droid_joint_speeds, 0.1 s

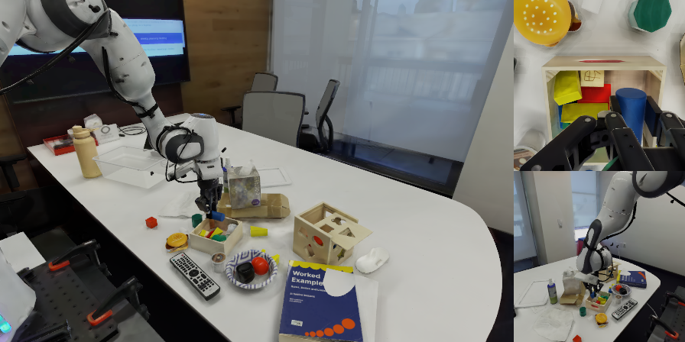R joints 24 48 -16 -113 29 156 60, 581 57 97, -1 1 -100, 97 25 -1, 28. Camera 34 -595 659, 70 57 -43, 63 -78 -1

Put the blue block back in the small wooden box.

[-0.03, 0.08, 0.03, 0.06, 0.01, 0.03, 0.00, 1.00]
